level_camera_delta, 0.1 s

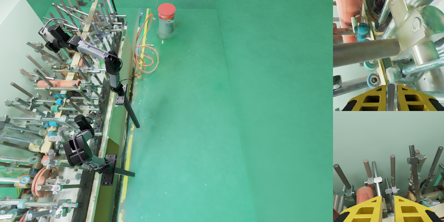R -772 723 814, -94 28 21, 23 4 97, 7. L -642 1057 443, -63 43 64, 34 90 -27, 6. Camera 2034, 0 91 42, 100 0 0

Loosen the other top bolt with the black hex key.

R500500500500500500499 L496499496499497501494
